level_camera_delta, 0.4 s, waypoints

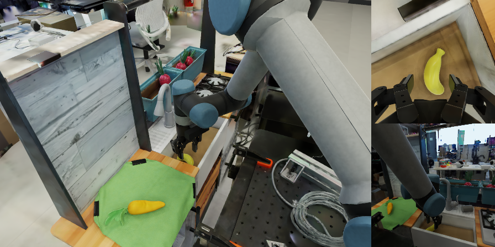R 9 703 675, 6 100 -8, -79 0 -61, 58. Camera 663, 0 63 77, 100 0 0

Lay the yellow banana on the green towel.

R501525498500501500501
